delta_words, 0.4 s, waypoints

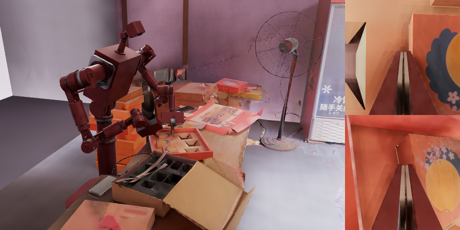R -98 792 1801, 39 73 57, 90 -44 -4, 0. L 1 794 1819, 2 91 -42, -98 -6 -16, 0. Camera 846, 0 34 94, 100 0 0

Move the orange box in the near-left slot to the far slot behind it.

R right 1 up 8 away 1 tipaway 0 L left 2 up 8 tipleft 1
